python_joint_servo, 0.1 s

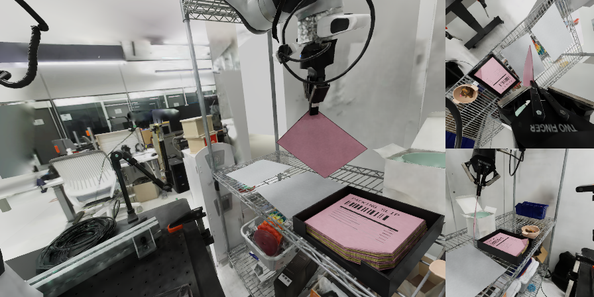R joints 13 28 -13 -92 21 125 27, 717 67 302, 14 20 -97, 57 78 24, 2. Camera 308 -266 342, 32 92 -23, 92 -36 -16
arm.servo_j([0.224, 0.482, -0.223, -1.603, 0.362, 2.187, 0.464])
arm.gripper.move(0.002)

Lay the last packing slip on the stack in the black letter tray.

arm.servo_j([0.191, 0.462, -0.236, -1.647, 0.388, 2.225, 0.462])
arm.gripper.move(0.000)
